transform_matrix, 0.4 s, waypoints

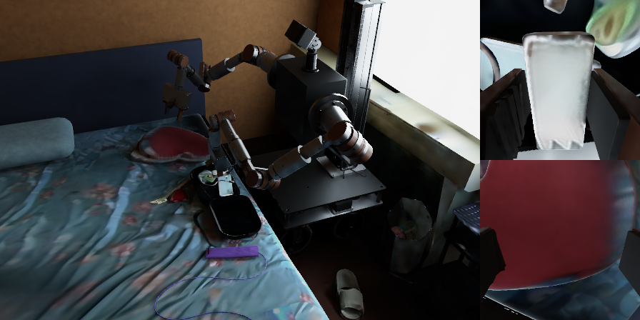R 467 -455 205, 27 2 -96, 59 -79 15, 72. L 360 -29 114, -10 -13 -99, -1 -99 13, 33. Camera 821 1538 1290, -28 -78 -56, -94 34 0
right matrix: 0.758 0.593 0.273 0.467 0.610 -0.792 0.024 -0.455 0.231 0.148 -0.962 0.205; gripper: 0.072
left matrix: 0.995 -0.011 -0.095 0.360 -0.023 -0.991 -0.130 -0.029 -0.093 0.132 -0.987 0.114; gripper: 0.033

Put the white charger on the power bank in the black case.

left matrix: 0.995 -0.009 -0.098 0.360 -0.023 -0.990 -0.143 -0.039 -0.095 0.144 -0.985 0.115; gripper: 0.026
